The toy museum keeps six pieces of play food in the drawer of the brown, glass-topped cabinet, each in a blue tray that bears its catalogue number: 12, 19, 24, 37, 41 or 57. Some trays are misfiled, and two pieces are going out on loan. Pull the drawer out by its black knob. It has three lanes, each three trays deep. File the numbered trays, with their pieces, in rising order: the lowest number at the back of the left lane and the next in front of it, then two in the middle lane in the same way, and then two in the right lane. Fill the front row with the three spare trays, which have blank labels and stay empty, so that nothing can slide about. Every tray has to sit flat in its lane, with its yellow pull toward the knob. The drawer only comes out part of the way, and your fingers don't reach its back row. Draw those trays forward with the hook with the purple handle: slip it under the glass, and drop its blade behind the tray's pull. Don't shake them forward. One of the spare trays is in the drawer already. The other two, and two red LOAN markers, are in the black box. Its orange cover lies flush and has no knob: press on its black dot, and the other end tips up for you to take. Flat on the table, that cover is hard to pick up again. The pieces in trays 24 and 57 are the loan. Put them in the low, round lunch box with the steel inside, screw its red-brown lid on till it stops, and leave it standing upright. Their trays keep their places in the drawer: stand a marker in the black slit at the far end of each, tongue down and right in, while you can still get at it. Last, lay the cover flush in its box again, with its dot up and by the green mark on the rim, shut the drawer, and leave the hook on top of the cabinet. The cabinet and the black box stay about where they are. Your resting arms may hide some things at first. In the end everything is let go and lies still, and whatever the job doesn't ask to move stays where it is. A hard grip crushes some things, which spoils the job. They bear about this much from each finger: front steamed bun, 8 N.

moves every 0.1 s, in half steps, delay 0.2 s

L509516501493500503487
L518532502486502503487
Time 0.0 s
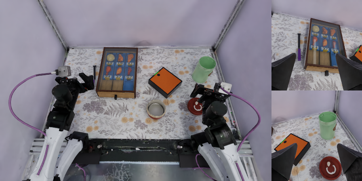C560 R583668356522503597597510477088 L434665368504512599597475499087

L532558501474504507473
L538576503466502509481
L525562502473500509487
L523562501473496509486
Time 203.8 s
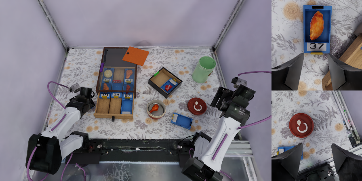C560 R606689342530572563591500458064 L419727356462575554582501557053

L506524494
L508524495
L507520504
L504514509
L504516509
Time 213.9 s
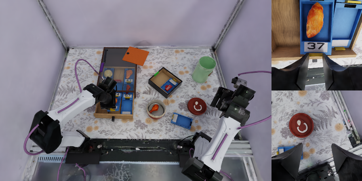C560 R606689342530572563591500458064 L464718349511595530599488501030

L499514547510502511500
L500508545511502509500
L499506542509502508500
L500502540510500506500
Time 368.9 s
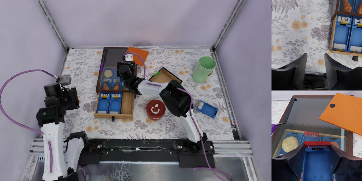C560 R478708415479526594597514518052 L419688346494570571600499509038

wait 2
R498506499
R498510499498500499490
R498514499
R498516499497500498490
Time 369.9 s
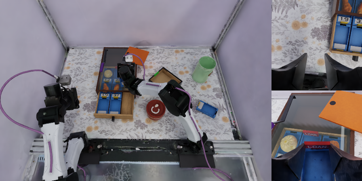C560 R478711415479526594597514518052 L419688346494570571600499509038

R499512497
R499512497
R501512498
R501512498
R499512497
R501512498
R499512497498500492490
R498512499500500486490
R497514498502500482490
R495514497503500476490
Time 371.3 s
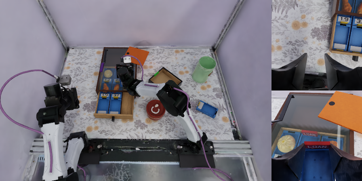C560 R477711415482525595598508516052 L419688346494570571600499509038

R498510499497496486490
R498510499496496488490
R498510499496496488490
R499510497496498491490
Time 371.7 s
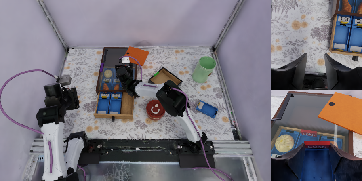C560 R477712415483524596599503517052 L419688346494570571600499509038

R499510497497498493490
R501508498
R501508498
R501508498
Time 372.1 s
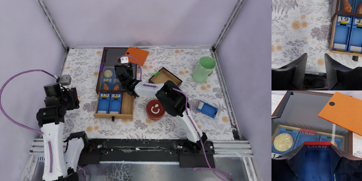C560 R477712415483525595598500517052 L419688346494570571600499509038

R501508498
R501506498
R501506498
R501506498
R501506498
R501506498
R501506498
R501506498
R501506498
R501506498
R501506498
R501506498
R501506498
R501504498
R501504498
R501504498
hold
R500504500500500500514
R500504500500500500514
R500504500500500500513
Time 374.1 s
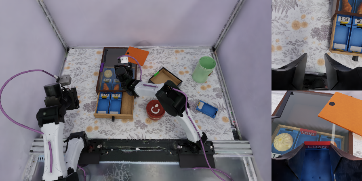C560 R477712415483526595598500517052 L419688346494570571600499509038

R499492502
R499492502
R499492502
R499492502
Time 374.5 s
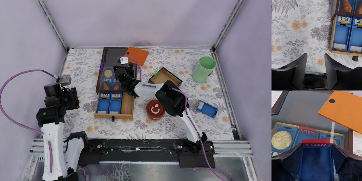C560 R477714415484527595598498517064 L419688346494570571600499509038

R501482491
R503470481
R505444470
R508420460
R508402458496500500500
R509382463493502503500
R511390467482504505492
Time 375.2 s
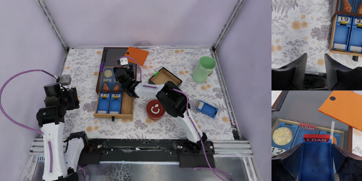C560 R477714411483530594598496519064 L419688346494570571600499509038

R509400468476506508492
R505412463471506512492
R507424455466506512500
R508432450464506513500
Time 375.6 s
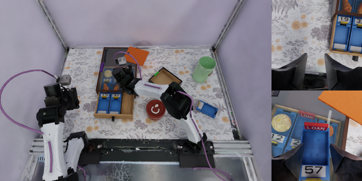C560 R479712405486545588597490521057 L419688346494570571600499509038

R505432451464508513500
R500430467477508514500
R501442472480508513500
R502460475480508509500
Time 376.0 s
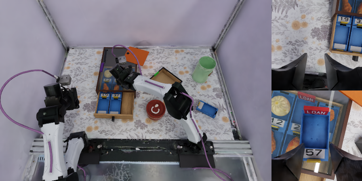C560 R480711397488564576597492522055 L419688346494570571600499509038

R497464479482506510500
R493462489486506510500
R495462490491506511500
R494460494493508512500
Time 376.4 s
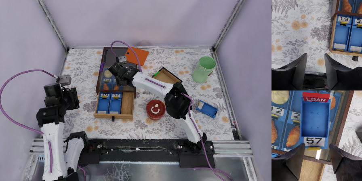C560 R482711392490574567597493522055 L419688346494570571600499509038

R492458497493508512500
R490456501494508513500
R490456505497508512500
R494454510501508513500
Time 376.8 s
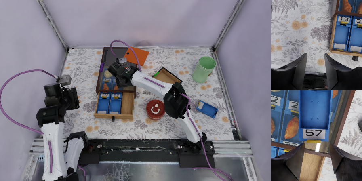C560 R482713388492581559597493522055 L419688346494570571600499509038

R492452516508508514500
R489450521511508516500
R488448526514508516500
R488448526514508516500
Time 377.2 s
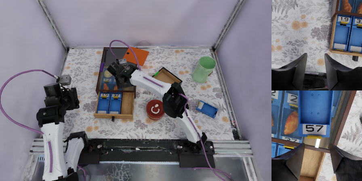C560 R483714386494584554597493522055 L419688346494570571600499509038

R488448526514506516500
R491454522513504513500
R492462516511504509500
R495466511507502507500
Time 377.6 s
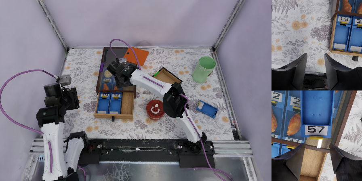C560 R481712386492583555598496521055 L419688346494570571600499509038

R499468509508502505500
R504478505505502503500
R508488503
R507502500
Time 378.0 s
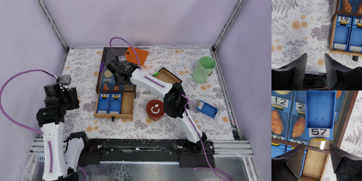C560 R480708388489581558598499520055 L419688346494570571600499509038

R507514500
R505518496496500495500
R505518496496500495500
R505518496
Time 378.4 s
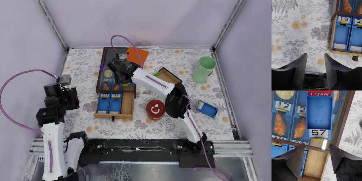C560 R480705389488579560598500519055 L419688346494570571600499509038

R505518496
R503518495
R502516497
R502514497
R502514497
R501512498
R501512498
R500512500
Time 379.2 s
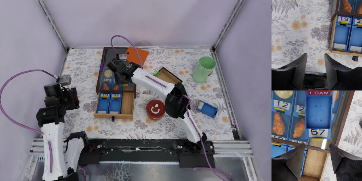C560 R480706388489580559598500519055 L419688346494570571600499509038

R498510499
R498506499
hold
hold
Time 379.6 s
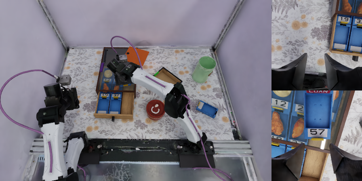C560 R481707388490580559598499519055 L419688346494570571600499509038

hold
R500510504
R500520504502502501500
R500524504
R496522507
R491510511504502505500
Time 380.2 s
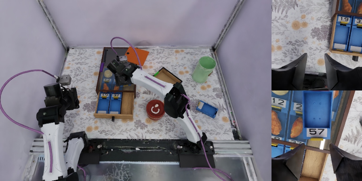C560 R481710388491581558598498519055 L419688346494570571600499509038

R490508512506502506500
R491510511504502505500
R495510508
R495510508
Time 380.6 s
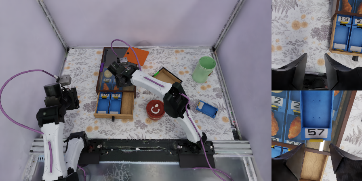C560 R481713388491581558598498518055 L419688346494570571600499509038

R495512508
R495510508
R495504508
R494498510505500503500
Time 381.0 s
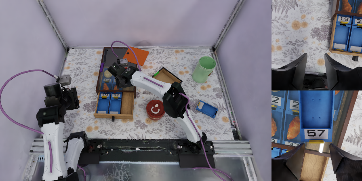C560 R482715387492582557598497518055 L419688346494570571600499509038

R495498508505500503500
R495498508
R496498507
R497494505
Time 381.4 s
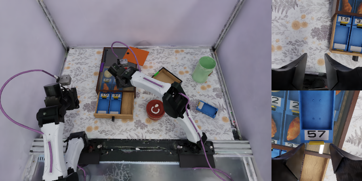C560 R481716388491581558598498518055 L419688346494570571600499509038

R498496503
R499496502
hold
hold
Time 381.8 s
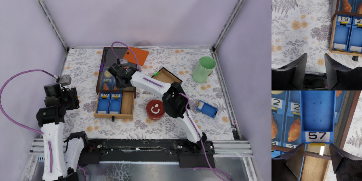C560 R481716389490580559598499518055 L419688346494570571600499509038

hold
R501498498500500500460
R501498498500500500460
R501498498500500500460
R501498498500500500472
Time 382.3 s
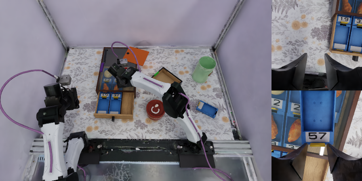C560 R481716389490580559598499518037 L419688346494570571600499509038

R501498498500500500472
R501498498500500500472
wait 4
R501478498
R501458498
R500420488496500502490
R497384479494502506490
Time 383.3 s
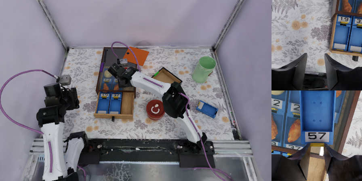C560 R481716389491580559598498518030 L419688346494570571600499509038

R494390454487506513490
R498426425479510515490
R507472398466512512490
R501478408471508512490
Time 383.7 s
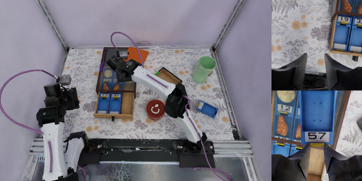C560 R481700388489579560599502515030 L419688346494570571600499509038

R494468401474508522490
R491464398476510527490
R492466386472514530490
R483464414480510528490
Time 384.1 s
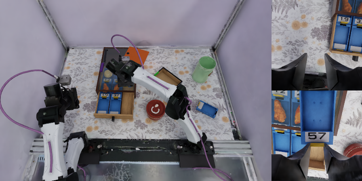C560 R483701377491587549599504510030 L419688346494570571600499509038

R479476413479510529490
R483490411476512530490
R483500399473514532490
R475486420481510530490
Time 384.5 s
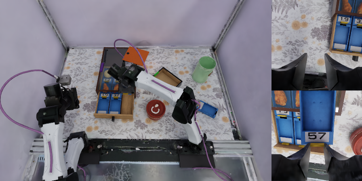C560 R484700364487590541599513503030 L419688346494570571600499509038

R467492436485508528490
R465500454487508525490
R471516456486506519490
R475516458486504515490
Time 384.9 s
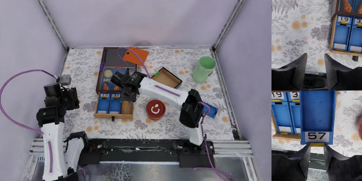C560 R484703354483593534598519496030 L419688346494570571600499509038

R473504464490502515490
R472496473493502515490
R474494481494500513490
R476492485494500510490
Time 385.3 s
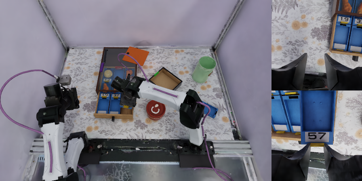C560 R484710349484594529598520492030 L419688346494570571600499509038

R478496486493500507490
R481504486492500505490
R481508486492498505490
R482510487493498503490
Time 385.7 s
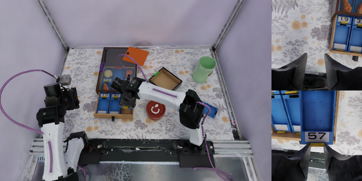C560 R483710349483594529597521491030 L419688346494570571600499509038

R482510487493498503490
R482510487492498502490
R482510487493498503490
R482508487493498503490
R482506487493498503490
R484504488493498503490
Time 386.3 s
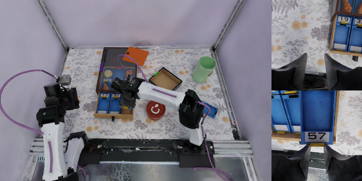C560 R483711349483594529597521490030 L419688346494570571600499509038

R485500490495498504490
R489494495
R490488501
R493488503
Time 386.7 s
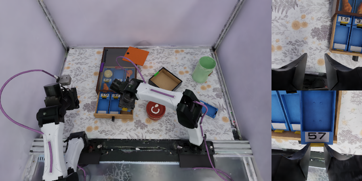C560 R482713347483595525598520491030 L419688346494570571600499509038

R495490504
R499494502
R502496501
hold
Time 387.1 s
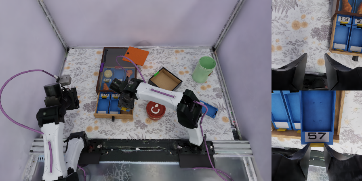C560 R481712347481595525597522491030 L419688346494570571600499509038

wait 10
R501506498498500499506
R501512498497500498500
R503522495493500496500
R504530493492500495500
R504538493489500491500
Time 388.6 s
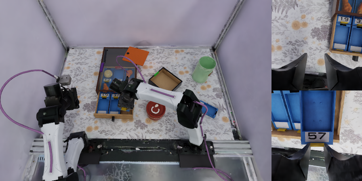C560 R481712347481595525597522491030 L419688346494570571600499509038

R505546492488500490500
R507546493489500491500
R506542494489500491500
R515536498491502492500
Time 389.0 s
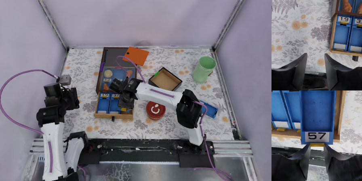C560 R481713347481595524597521491030 L419688346494570571600499509038

R523536501491504492500
R532536501494506491500
R536536499494506491500
R532526501494506494500
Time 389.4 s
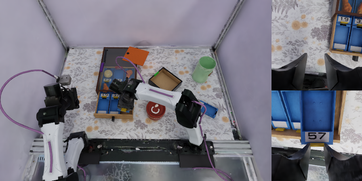C560 R481714346482596523597521490030 L419688346494570571600499509038

R521512504495506497500
R514512509500502493500
R511518509502500485500
R507522511503496481500
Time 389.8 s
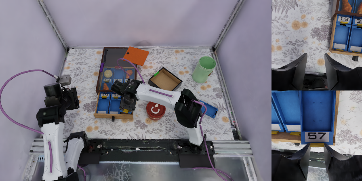C560 R483717346484596521598518489030 L419688346494570571600499509038

R508526517506496475500
R511538516505494470500
R517546511505492465500
R517542506504492467500
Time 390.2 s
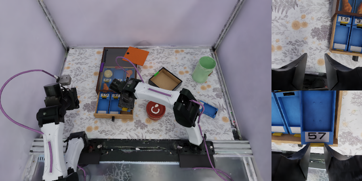C560 R482716349486596524598517489030 L419688346494570571600499509038

R521536504503492473500
R521534504501494479500
R521534504499494483500
R519534503499496483500
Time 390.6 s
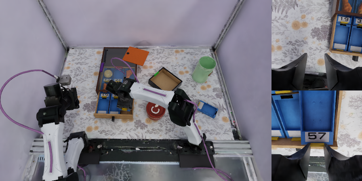C560 R481718349492596526599510491030 L419688346494570571600499509038

R519534503499496483500
R518532505501496484500
R517528506501498487500
R514520509502500489500
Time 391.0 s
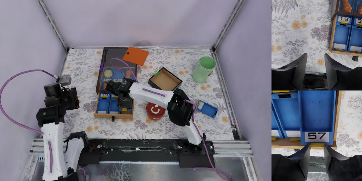C560 R482719349494597525599508493030 L419688346494570571600499509038

R508508505
R503490499
R500486500
R498486499
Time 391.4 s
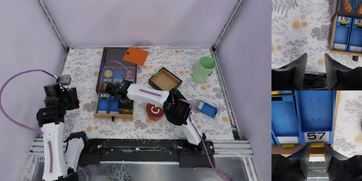C560 R483724350500597525600501494030 L419688346494570571600499509038

R498486499
R499486497
R498488499
R498488499
R499488497
R499488497
R498488499
R498490499
R498492499
R498496499
hold
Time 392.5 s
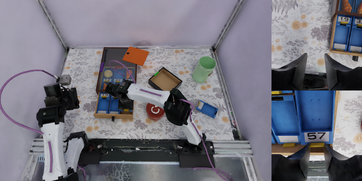C560 R483722350500597526600502494030 L419688346494570571600499509038

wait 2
R498502515497498501500
R499502528
R499504528
R500516533494496498500
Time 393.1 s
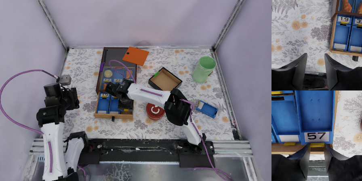C560 R483721350499597526600502494030 L419688346494570571600499509038

R501528532493494496500
R500534531493492493500
R501542524491492492500
R500546514491490492500
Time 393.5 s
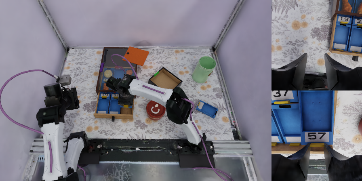C560 R483717355497596526600505492030 L419688346494570571600499509038

R498550499491490492500
R496550491490490494500
R495554485488490493500
R497556486488490493500
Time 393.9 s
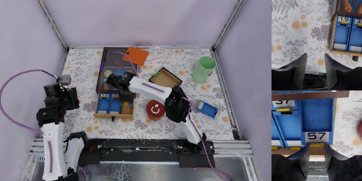C560 R483718358497597526600505493030 L419688346494570571600499509038

R499556487488490493500
R499552490490492494500
R501552491491492492500
R501550491491492492500
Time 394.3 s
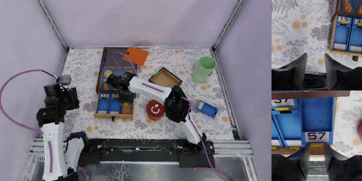C560 R483718357497597525600504493030 L419688346494570571600499509038

R501550491491492492500
R502546494493494493500
R500536496494496494500
R502526497496498495500
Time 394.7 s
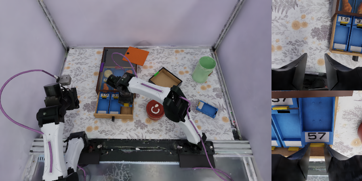C560 R483721357498597523600503495030 L419688346494570571600499509038

R504514498
R503504499
hold
R502496501
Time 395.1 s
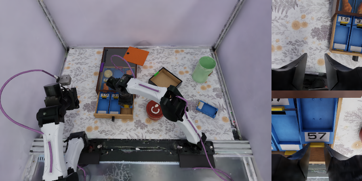C560 R483725356500598520600501497030 L419688346494570571600499509038

R502496501
R502496501
R502496501
R502496501
R502496501
R499496502
R499496502
R499496502
R499496502
R499496502
R499496502
R499496502
R499496502
R498506499506498502514
R498514496509498501500
R499522487507498500515
